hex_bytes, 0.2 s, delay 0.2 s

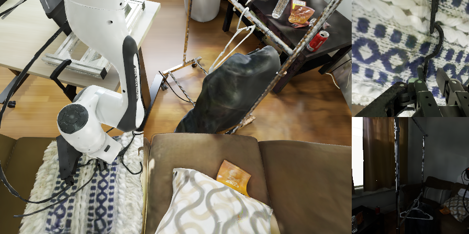R -275 729 193, -11 99 -1, -33 -3 94, 24. Camera 900, 0 89 45, 100 0 0

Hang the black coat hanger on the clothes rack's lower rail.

8057FD800800800800BA3
